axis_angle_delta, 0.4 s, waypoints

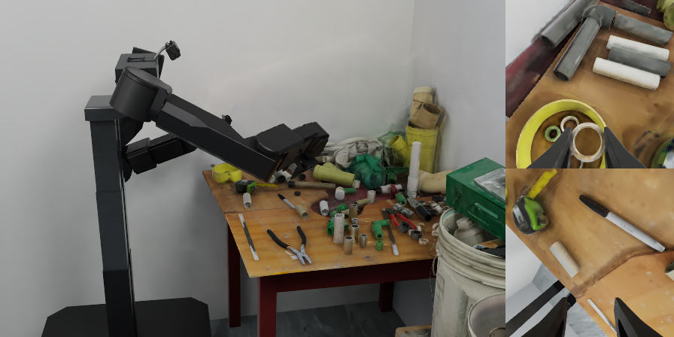R 457 16 123, -41 35 -84, 53 -66 -53, 37. L 296 306 103, 68 39 -62, 52 -85 3, 25. Camera 84 -1758 797, 13 93 -34, 99 -14 0

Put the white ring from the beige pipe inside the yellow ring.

right position: 4.8 0.8 -1.6; rotation: -0.42 -0.64 0.65 28.9; gripper: 3.8
left position: -0.3 0.8 -2.8; rotation: -0.23 0.96 0.15 5.3; gripper: 2.1
